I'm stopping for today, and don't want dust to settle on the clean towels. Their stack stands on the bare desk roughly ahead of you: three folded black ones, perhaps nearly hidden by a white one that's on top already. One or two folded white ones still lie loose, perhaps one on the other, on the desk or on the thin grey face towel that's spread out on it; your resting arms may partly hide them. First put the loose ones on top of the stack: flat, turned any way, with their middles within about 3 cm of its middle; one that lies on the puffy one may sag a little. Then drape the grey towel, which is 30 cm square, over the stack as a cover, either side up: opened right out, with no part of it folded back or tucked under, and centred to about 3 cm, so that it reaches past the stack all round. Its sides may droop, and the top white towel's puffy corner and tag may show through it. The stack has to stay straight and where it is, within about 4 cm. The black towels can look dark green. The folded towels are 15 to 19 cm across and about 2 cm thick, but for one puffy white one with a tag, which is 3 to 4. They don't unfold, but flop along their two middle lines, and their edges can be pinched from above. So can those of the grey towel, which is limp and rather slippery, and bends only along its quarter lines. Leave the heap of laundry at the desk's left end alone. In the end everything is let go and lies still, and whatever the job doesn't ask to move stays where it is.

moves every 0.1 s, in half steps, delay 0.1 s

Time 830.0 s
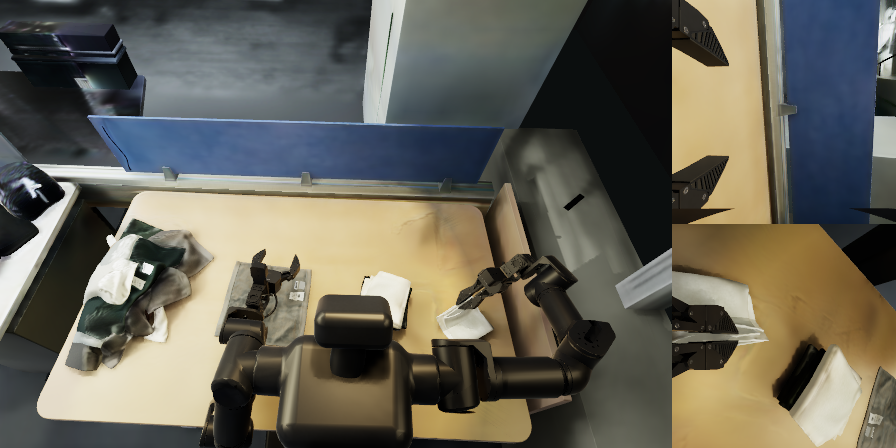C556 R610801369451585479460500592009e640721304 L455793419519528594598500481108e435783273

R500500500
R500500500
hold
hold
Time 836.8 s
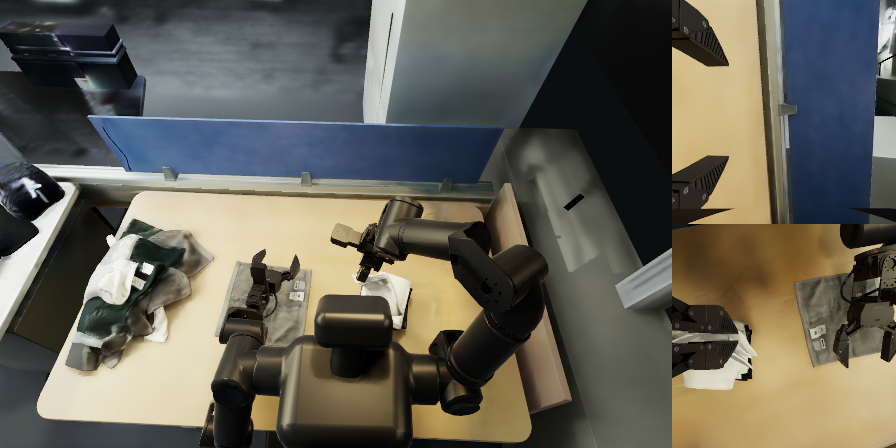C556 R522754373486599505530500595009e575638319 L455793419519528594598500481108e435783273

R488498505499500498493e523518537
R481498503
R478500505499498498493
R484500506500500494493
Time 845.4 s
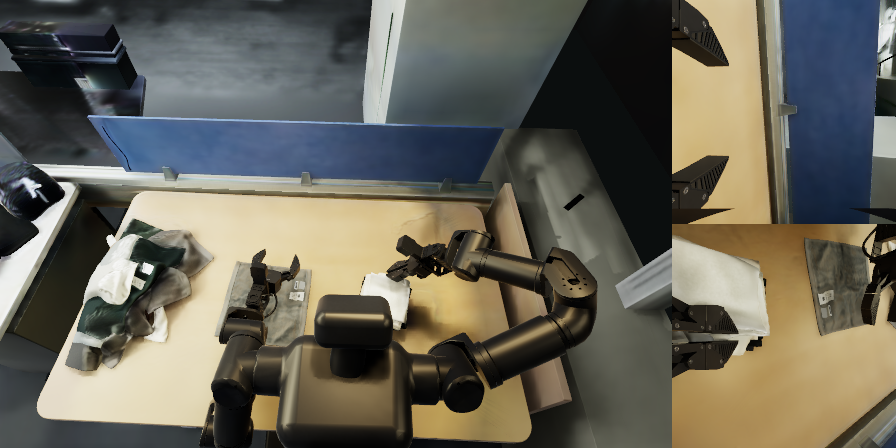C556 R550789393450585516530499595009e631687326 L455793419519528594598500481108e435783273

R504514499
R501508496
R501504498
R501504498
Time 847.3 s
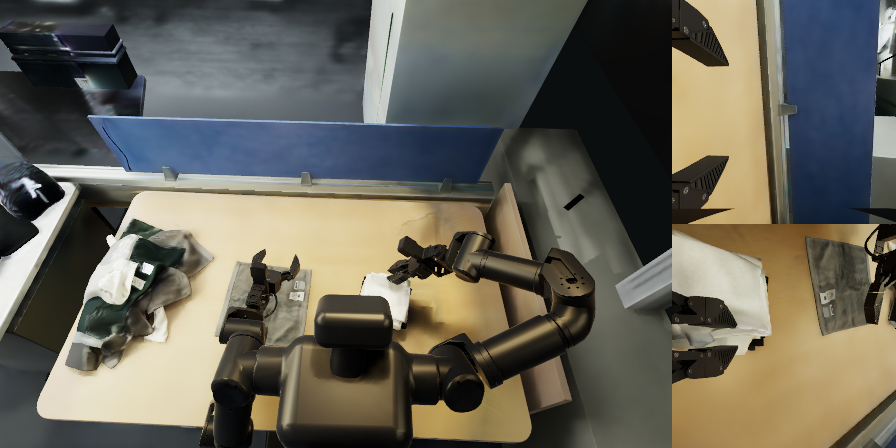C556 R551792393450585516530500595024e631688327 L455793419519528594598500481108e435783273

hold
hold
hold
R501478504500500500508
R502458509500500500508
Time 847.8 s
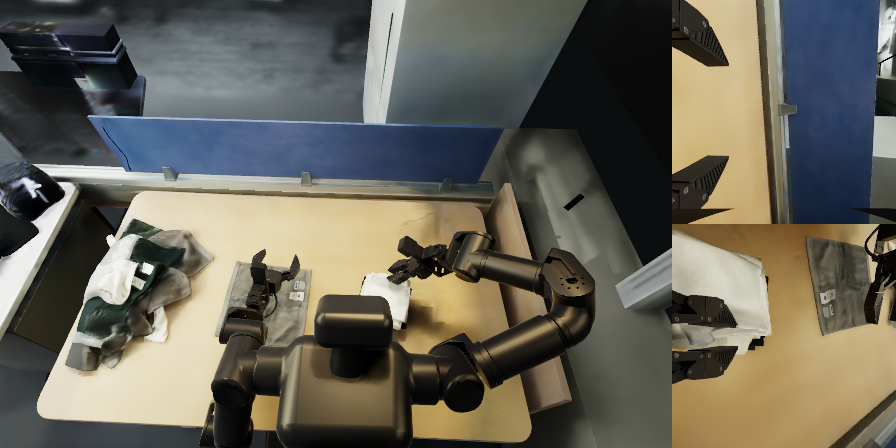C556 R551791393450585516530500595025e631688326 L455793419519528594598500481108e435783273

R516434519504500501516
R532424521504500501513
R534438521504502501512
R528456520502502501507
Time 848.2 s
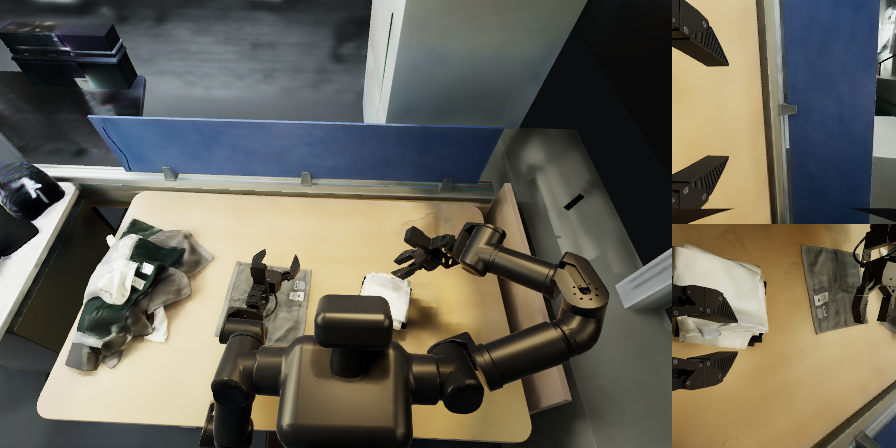C556 R555779395450585515530500596041e633686321 L455793419519528594598500481108e435783273

R516478508
R507492506
hold
hold
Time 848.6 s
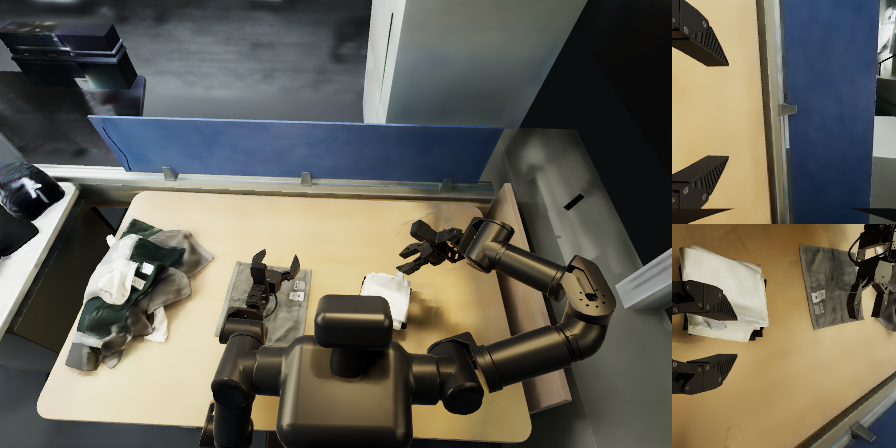C556 R558775396450585516530500595046e634685318 L455793419519528594598500481108e435783273

hold
R503500503e503502497
R513498507501504502500e504506491
R524494512503510503500e509508482
R537492518503514505500e513512473
R542490519502518507500e517518467
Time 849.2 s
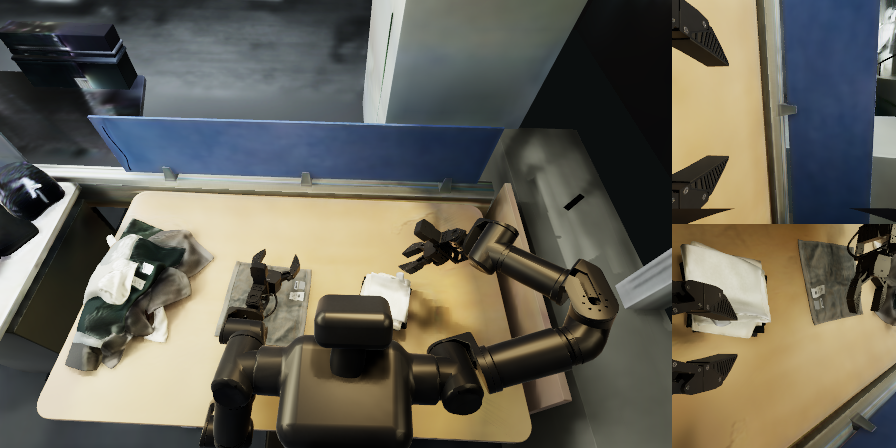C556 R561775398449584519534499594046e635687316 L455793419519528594598500481108e435783273

R550490523504520509500e518524461
R550488523505522512500e519532459
R547490525505522514500e519540459
R539494525504522518500e518550463
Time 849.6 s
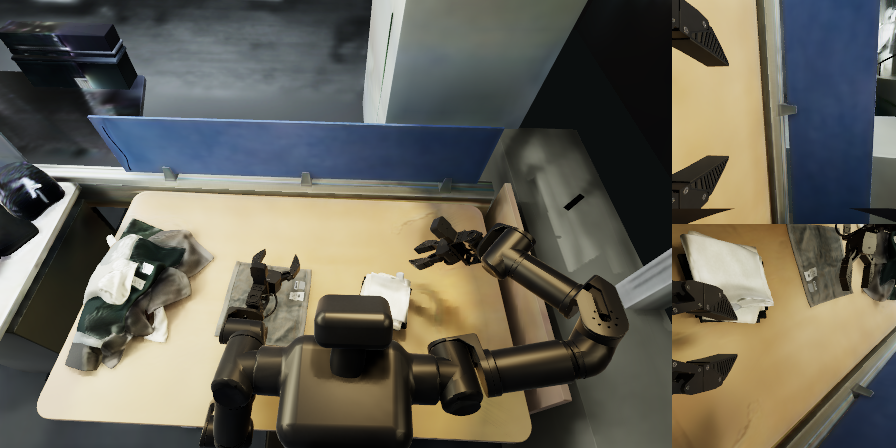C556 R570773402447580528547500588046e638692309 L455793419519528594598500481108e435783273

R529498524505522520500e515558467
R512502524505520522500e513566474
R491504525502514525500e507572487
R472504528501510527500e501576502
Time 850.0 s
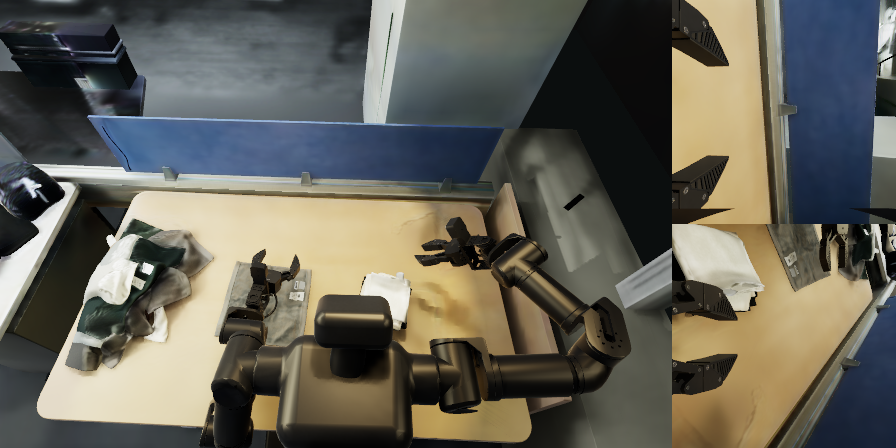C556 R575774406441571537558506581046e641704303 L455793419519528594598500481108e435783273

R449506528501506527500e496578515
R426502528502500525500e490576530
R406500527500494523500e482570545
R388496526501488521500e476558562
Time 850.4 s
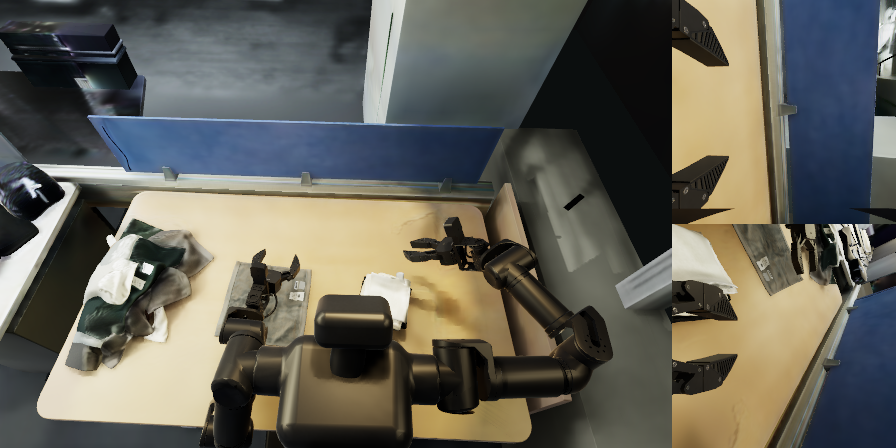C556 R563776411430560539558517580046e640719307 L455793419519528594598500481108e435783273

R374488523502482517500e469546572
R367484517503478511500e464534582
R363482510505476505500e459518586
R367482502504474501500e456502588
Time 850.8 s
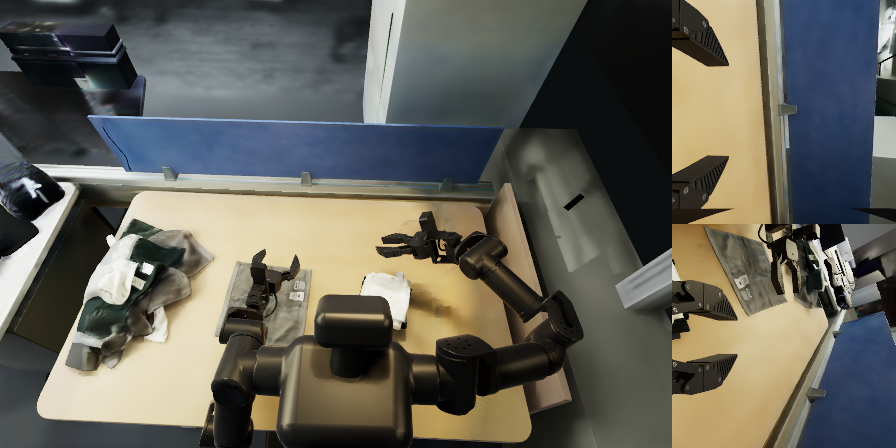C556 R538775414420552529545522586046e634728321 L455793419519528594598500481108e435783273

R375484494505472495500e452488587
R387488491507474489500e451474584
R402492489508474486500e451464578
R418496489508476484500e453454570
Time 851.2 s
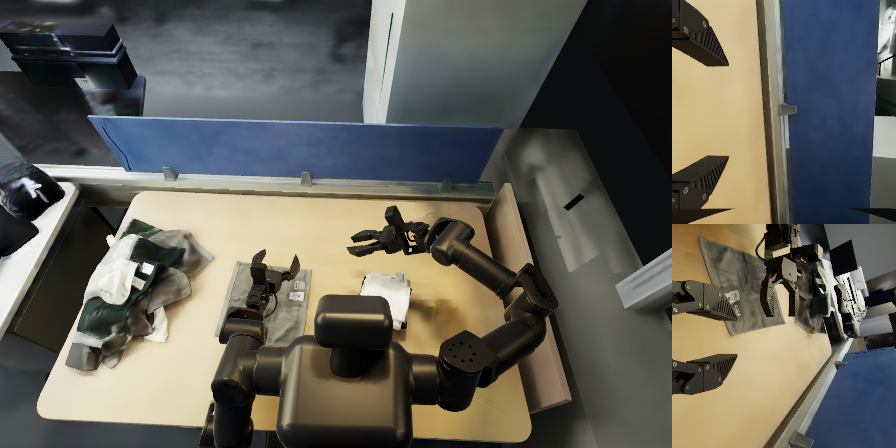C556 R514773412418555515529518594046e624726338 L455793419519528594598500481108e435783273

R436502492511478480500e453448560
R452506494512482478500e458446551
R465506499510484478500e460446543
R479508501509488480500e464450534
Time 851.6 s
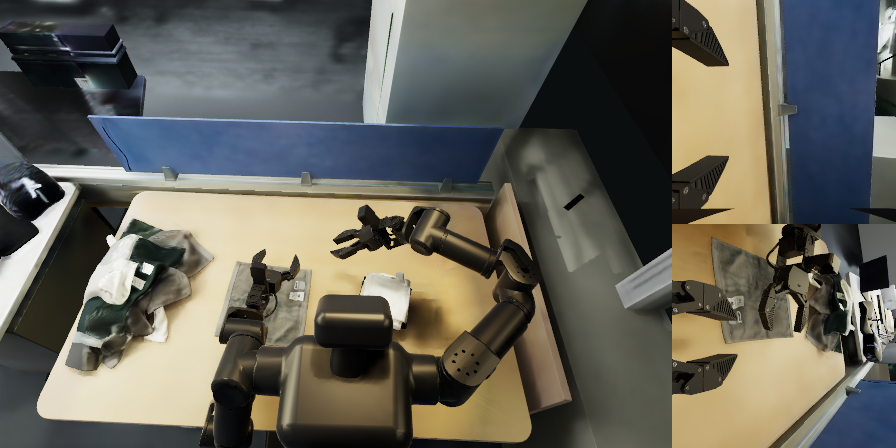C556 R501774410424565508517508598046e615716349 L455793419519528594598500481108e435783273

R488506505509490482500e471454525
R497506505508492486500e477462517
R498502506507494489500e482472512
R500502506504498493500e490482506
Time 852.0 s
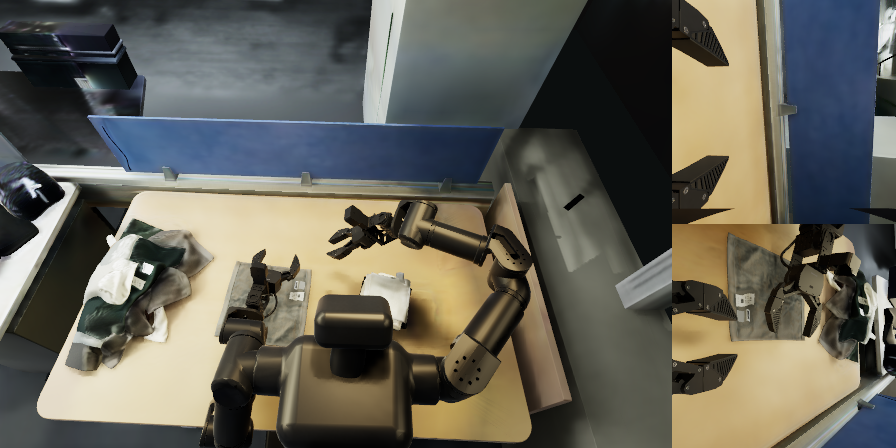C556 R499776410432573506511501599046e610708354 L455793419519528594598500481108e435783273

R501500504e495492503
hold
hold
hold
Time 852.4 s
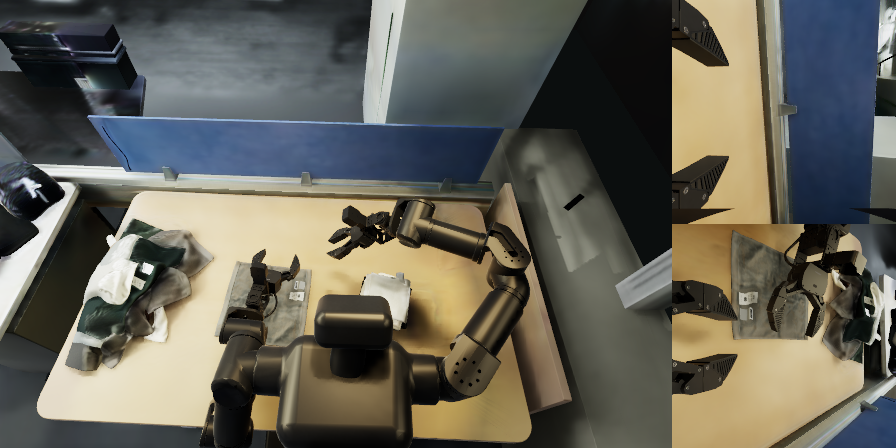C556 R499776410433574507510500599046e608707355 L455793419519528594598500481108e434783273

hold
R493504502 L502502486498508501500
R487510503 L501506473497514505500
R477520502 L497510456495522511492e422468475
R471528501 L500514444493530511492e408458472
R468530502 L498516437490532514488
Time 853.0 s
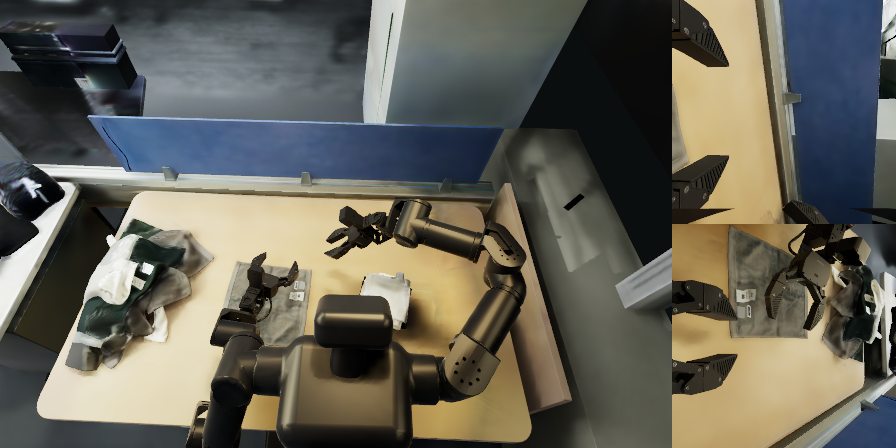C556 R496778412434574508511499599046e606708357 L456794413530531590595502468105e426779270

R467530502 L496516437491532512491
R467530502 L498514437493532513489
R467532502 L496516437492532514493
R468532502 L498516435491534512490
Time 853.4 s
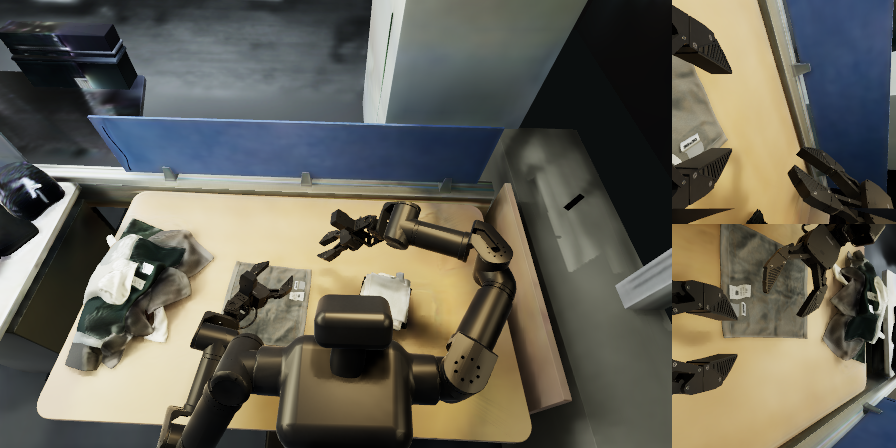C556 R490784412434574507511500599046e601711360 L457797400547539579584508446093e412770265

R468530502 L496514437491532512493
R467530502 L496518437490532514490
R467530502 L498516435491532512492
R467530502 L496516437493532513489
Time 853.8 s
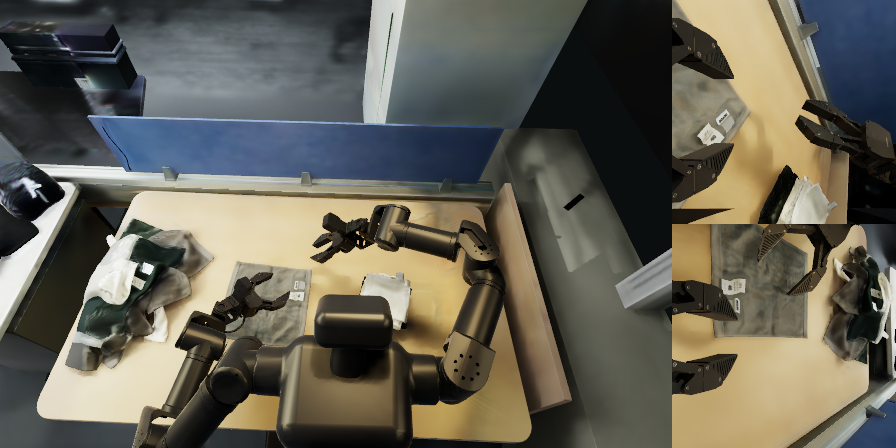C556 R484789413434574507511500599046e595714362 L458799387561549563567510427083e402761264

R467530502 L496518437493532513492
R467532502 L496516437491532512490
R467532502 L496516437490534514493
R468532502 L497516439492534514490
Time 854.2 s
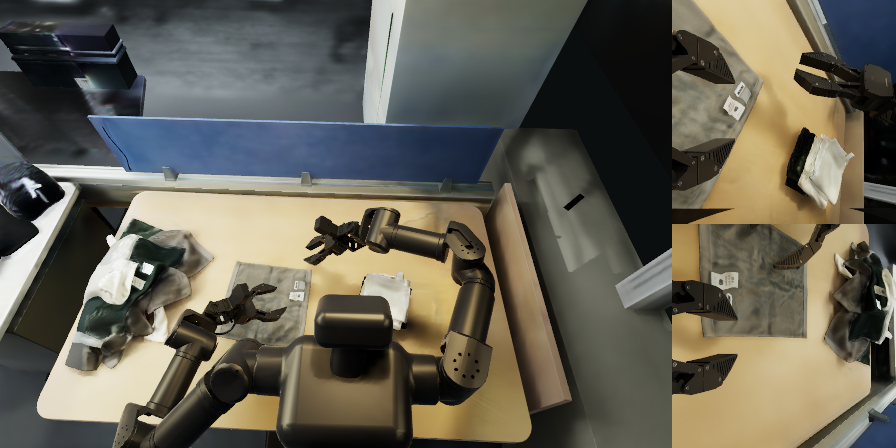C556 R478795414434574507511500599046e589718364 L458802374570557543547510412072e395753264

R467530502 L498516437493532513493
R467530502 L498516435491532512490
R467530502 L498514437491532512493
R468530502 L497514439491532512490
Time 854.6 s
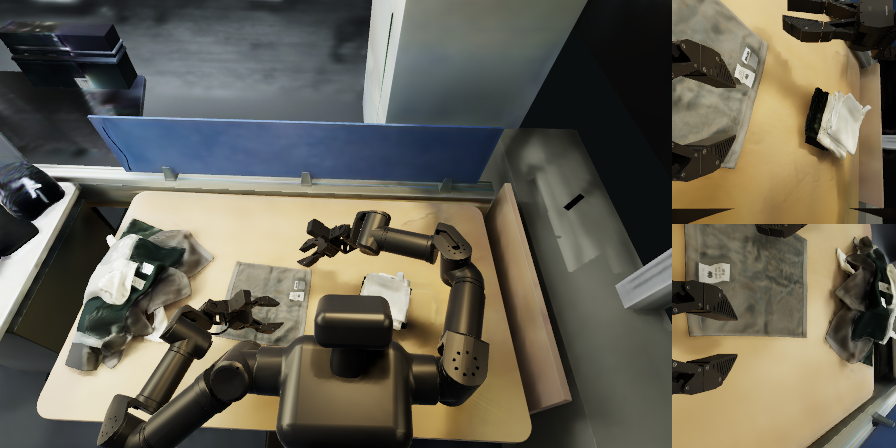C556 R471801415434574507511500599046e582721365 L458805361572566522523508403062e389747267

R473526501 L498514446493528511492
R479520501 L499510463496520507495
R482516499 L500506469495516505493
R484514500 L499506471495516505494
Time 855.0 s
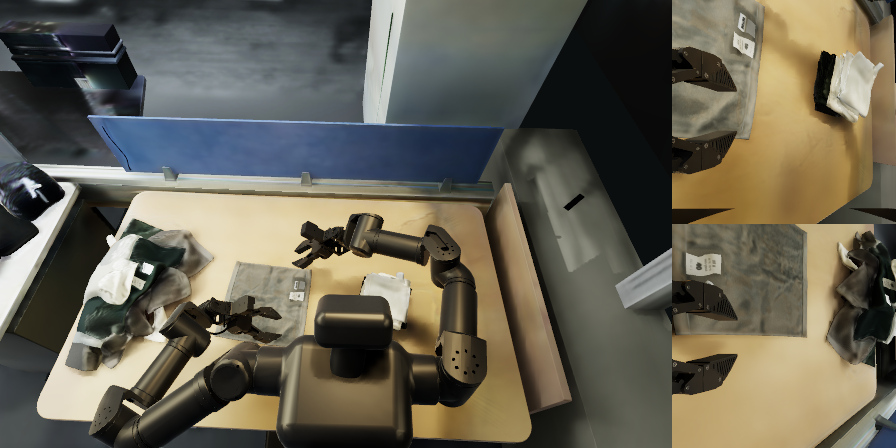C556 R467805416434574507511500599046e577724366 L457807351570571507505504400053e386743270

R484512498 L499506473497514505495
R488512499 L500506477497512503500
R488510497 L501504482497510503500
R493506496 L499504489
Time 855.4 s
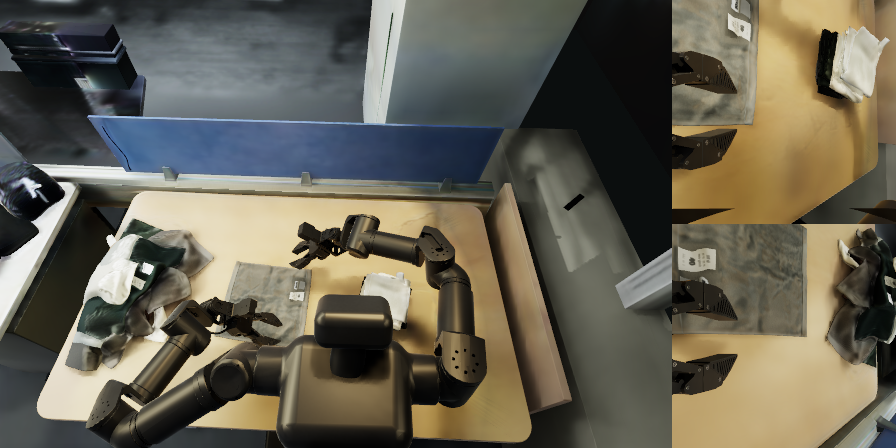C556 R464807417434574507511500599046e574725366 L457808346569573499496502400048e384741272

R493506496 L499504487499504502500
R492506498e495516497 L500504485498506501500
R490508497e493518496 L500502484497508503500
R488504497 L501502488497508503500
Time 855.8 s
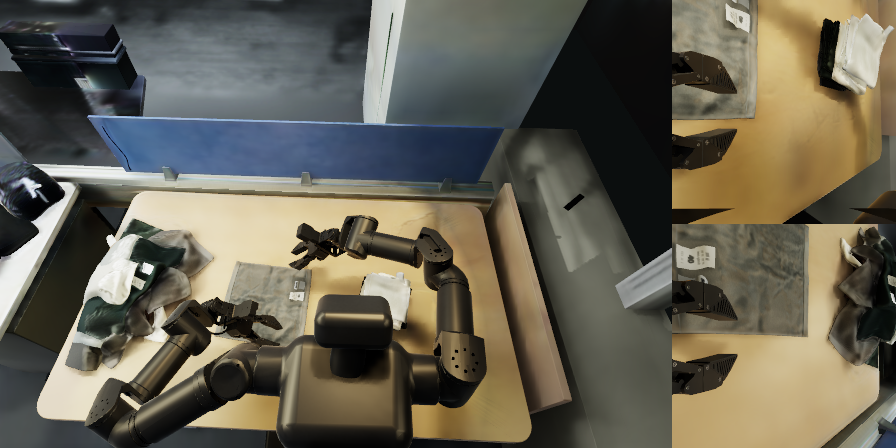C556 R464808417434575508511499599046e573727366 L457809344567574495492501400048e384740272

R492502498 L502502492
R496500499 L501500498
hold
R497500497
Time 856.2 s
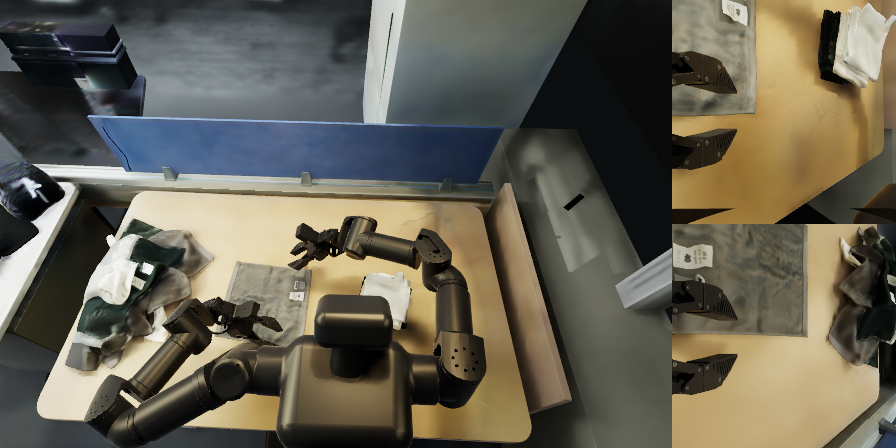C556 R463809417434574507511500599046e572728365 L457809343566575492489500401048e383740274

R497500497
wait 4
R500514500 L499516498
R500532500 L499532496
R502546499 L502540494
R503546497 L501536496
R502534499 L501528498
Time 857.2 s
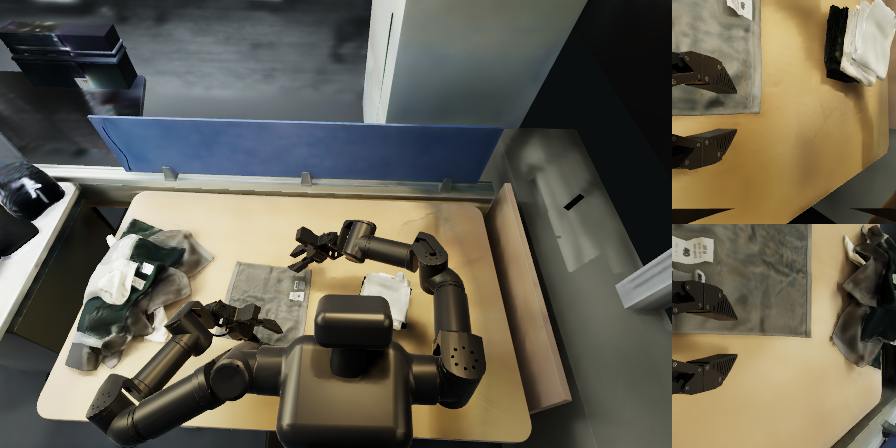C556 R462814417433574507510500599046e570731365 L457815342566575493489500401048e383740275

R502528499 L500524500
R502522501 L502518501
R502522499 L502514499
R502518499 L501512498
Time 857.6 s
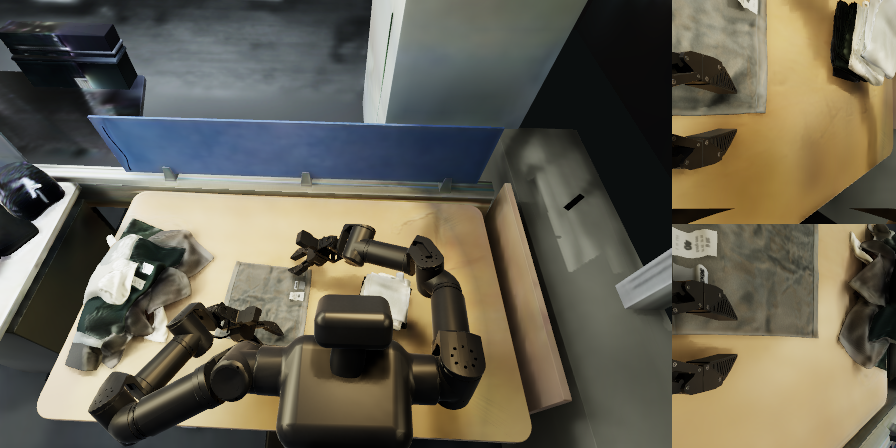C556 R462819417433574507510500599046e569734364 L457819342566575492489499401048e383741277

R504516499 L500510500
R504514501 L500510500
R504514501e500518494 L502508501
R504516499e500518494 L500508500
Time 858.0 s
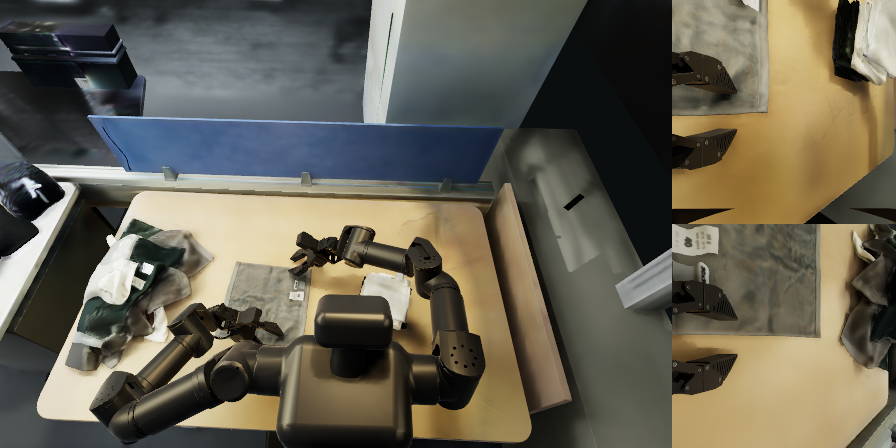C556 R462821417433574507510499600046e568735363 L457820342566574492489500401048e383741277

R505514497 L499508498
R507512498498502499460 L499506498500498500460
R507512498499502498460 L499504498500498500460
R510514501499502498463 L498506493498500501461
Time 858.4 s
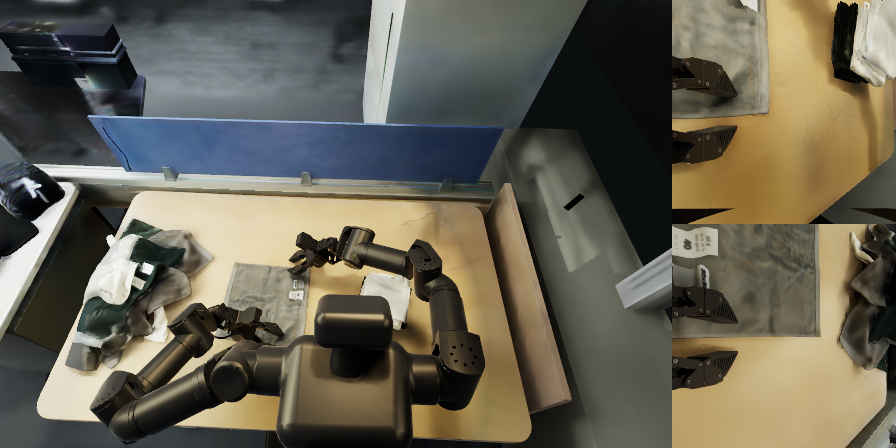C556 R460821416432573506510500600028e568737363 L458820344567574494490501401031e383742277

R516516508501502496482 L497510487498500501478
R518518503499502496493 L496510491498500501491
R516516502499502496493 L496510493498500501492
R516516502499502496493 L496508493498500501492
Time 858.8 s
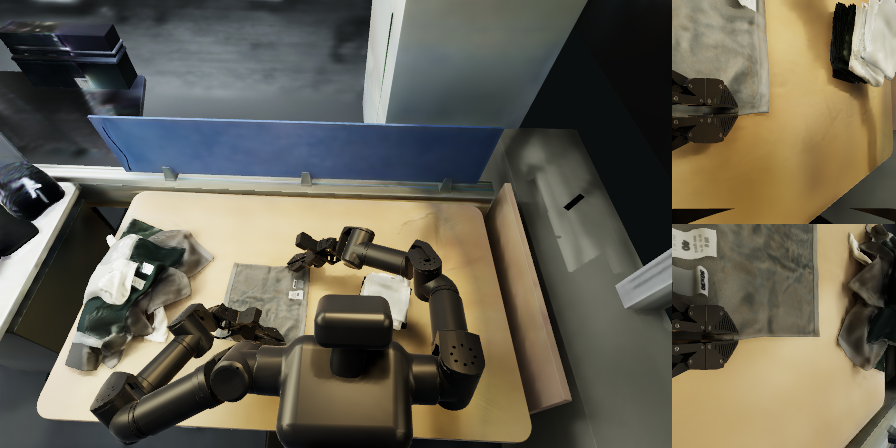C556 R460821416432573507510500600009e568737362 L458820343567574494489501401009e383742277

R514514502 L498508493
R515508500 L497500495
R515502500 L497494497
R513492497 L498486499
R509486498 L499482502
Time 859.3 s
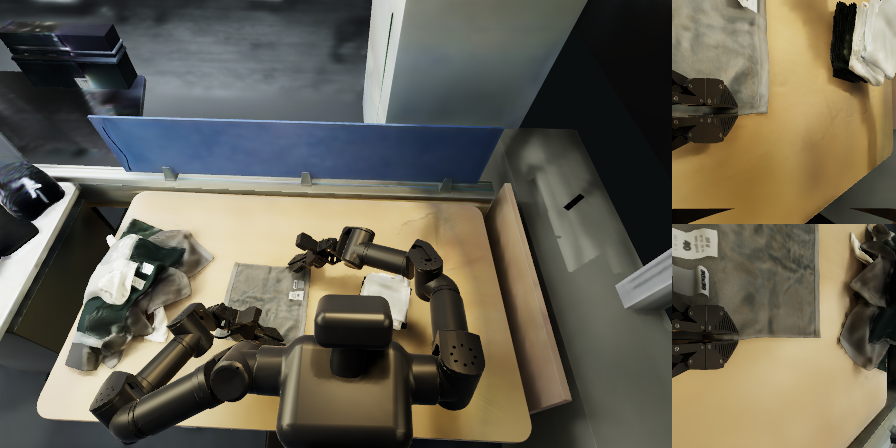C556 R461821416433574507510500599009e569737363 L457819343567574493489500401009e383741277

R506472502 L499476502
R501462502 L500468500
R500450506 L500458500
R499446504 L500452500
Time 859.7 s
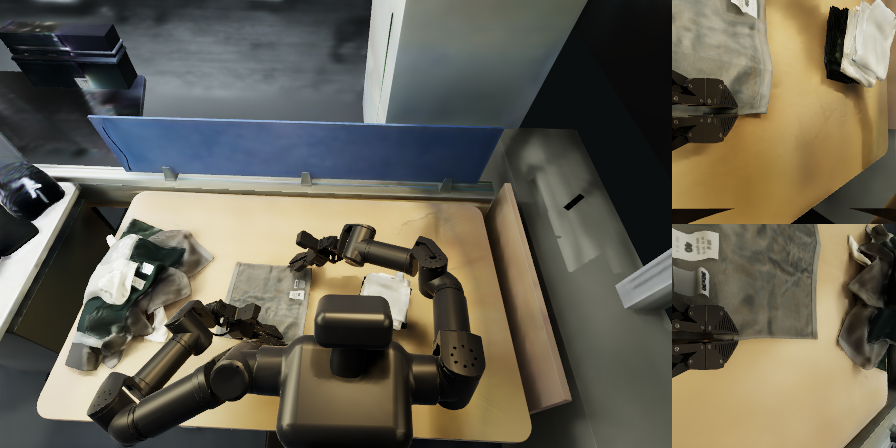C556 R462816415434574506511501599009e571734364 L458813343567574493489500401009e383740275

R498462506 L500472500
R498484506 L498494499
R499502502 L498504499
L498506499
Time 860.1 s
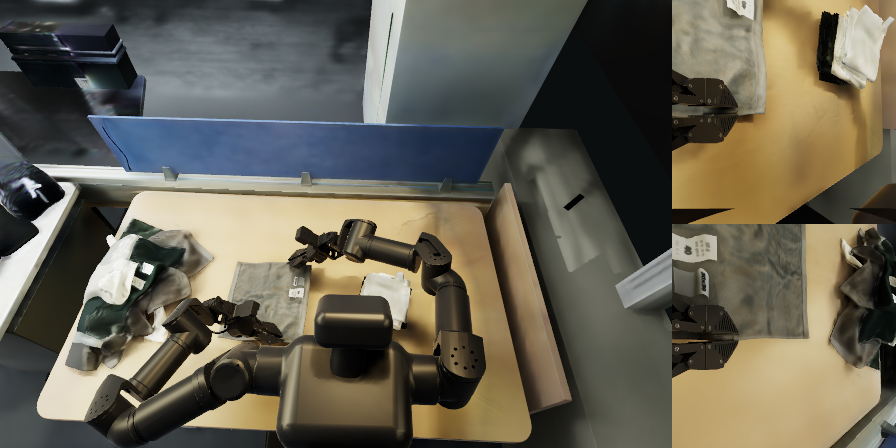C556 R462811415433574507511500599009e572731364 L458809343567574493489500401009e383740274

R500500500 L500500500
R500500500 L500500500
hold
hold
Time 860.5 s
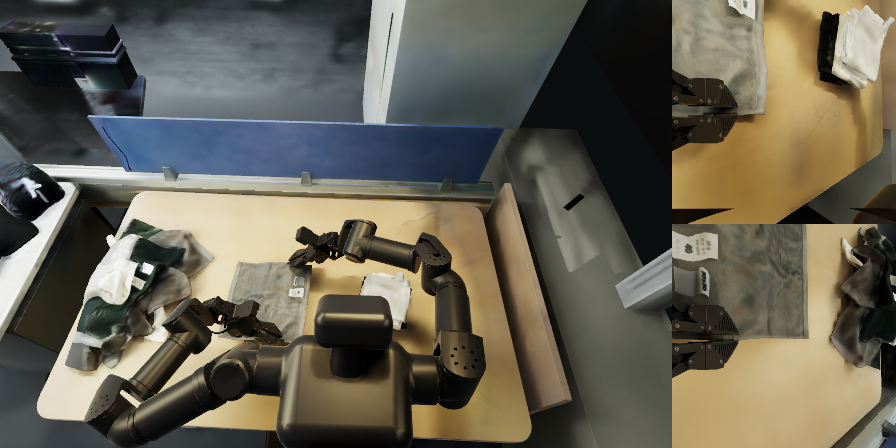C556 R462812415433574507511500599009e572732364 L457809343567574493489500401009e383740274

hold
hold
hold
hold
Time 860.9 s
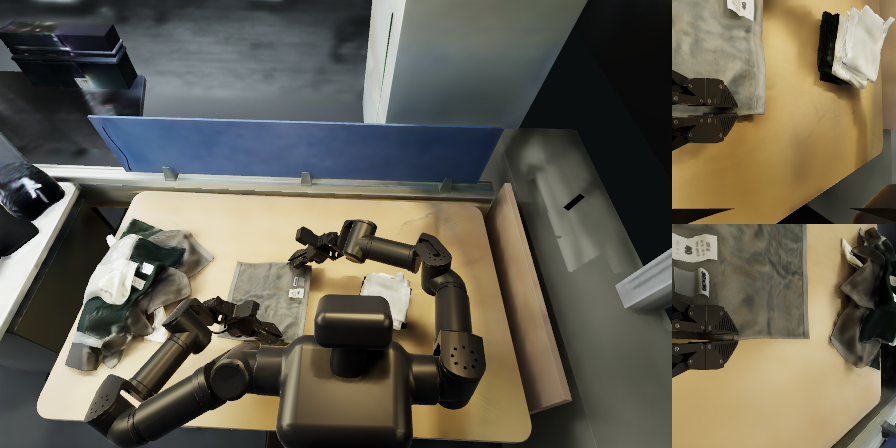C556 R462812415433574507511500599009e573731364 L457809343567574493489500401009e383740274

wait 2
R516482500 L515484498
R533464498500502500493 L530468497500502500492
R557438503 L548444498
R568420499502504501493 L560430499502504501492
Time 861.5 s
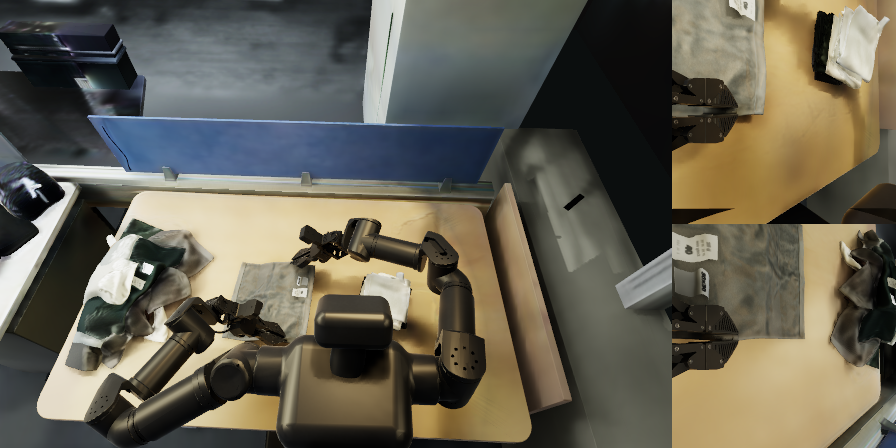C556 R467807415433574507511501599009e578729364 L461805342567574492489499401009e383740274

R578410502502506501493 L566420499502506501492
R576408501 L569420497502506501492
R578408504502504501493 L569422497504506501492
R578410502502504499493 L569422497504508501492
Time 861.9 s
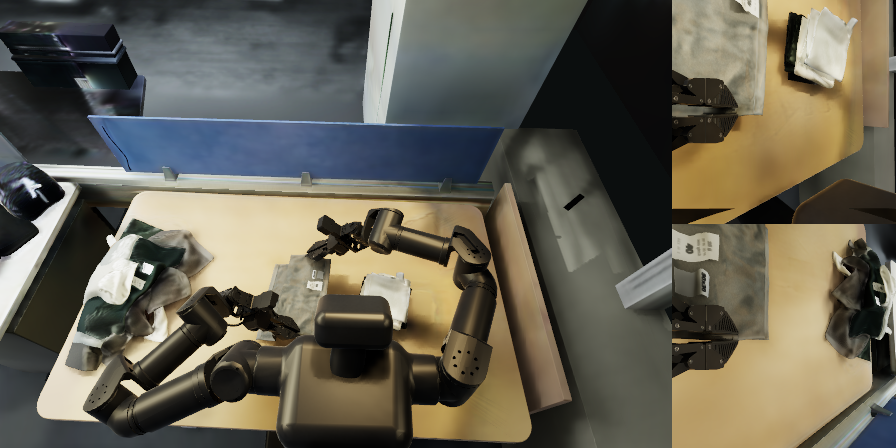C556 R482791414434574508514501599009e594720362 L475790342567574490487499401009e380737283

R586418504502506499493 L574430501502508501492
R591424507504506501493 L578438504504508501492
R584446510502506501493 L565456505503508503492
R574460511 L552472507503506505492
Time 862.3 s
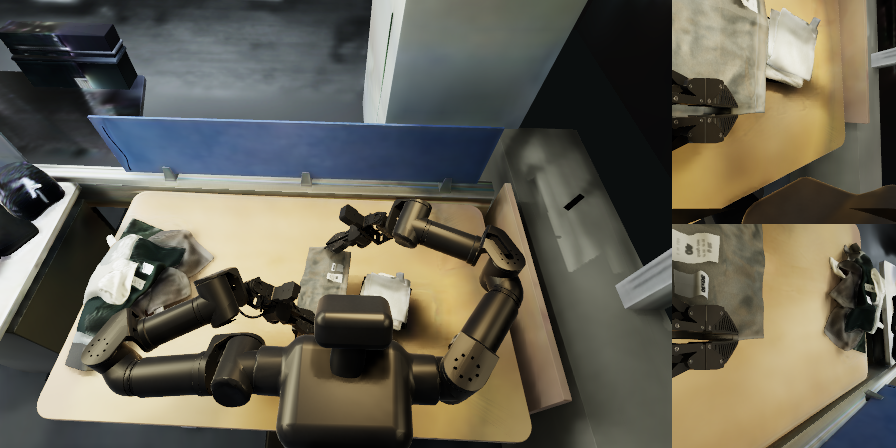C556 R500777414435575511517501599009e608712355 L491776342567573488483500401009e377723307

R568466510502504501493 L552480507499504504492e556326610
R544478507 L533492500501506502492
R544480507502504501493 L535490501
R556478506 L551484503498504501492
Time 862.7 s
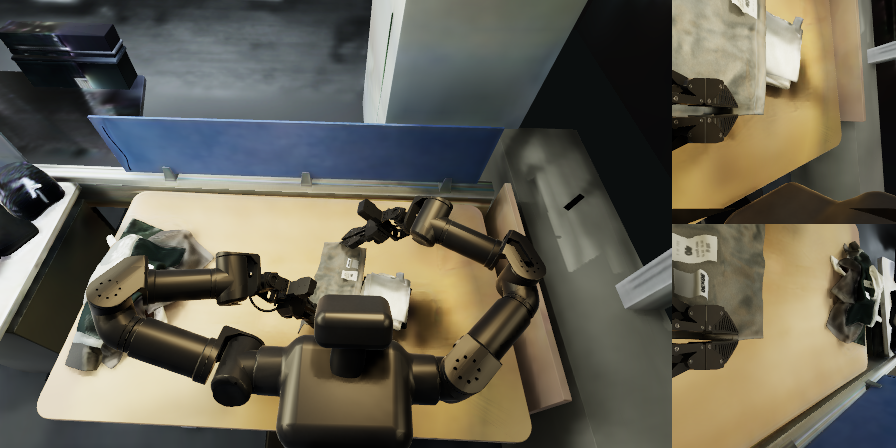C556 R512772415435575512519501598009e616709349 L500772343566574488481500402009e384691326

R572474511502506501493 L558480507499506502492
R546482508 L536488503
R546482506 L537488501500504500492
R559480505502504501493 L551484503500506500492
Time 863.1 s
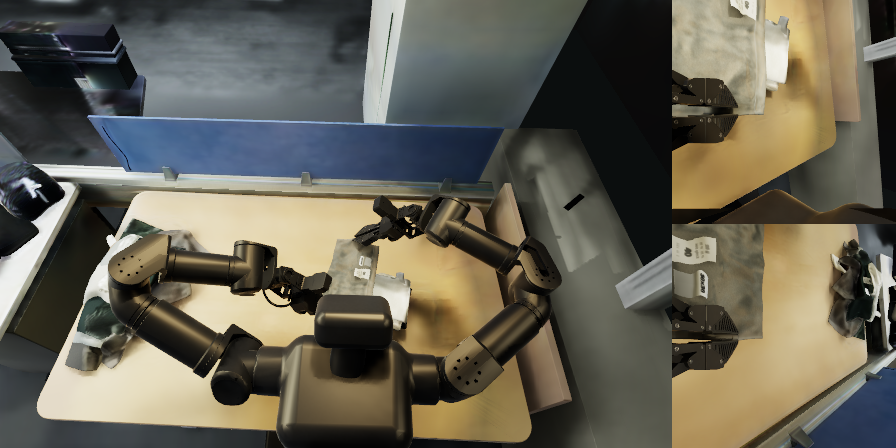C556 R523769415435575514521501598009e622707344 L509768344565574486479500402009e394681336

R574476511502506501493 L560480507502506501492
R544484507 L539486502
R546488506502504501493 L539492500
R560490501 L554494498498504499492
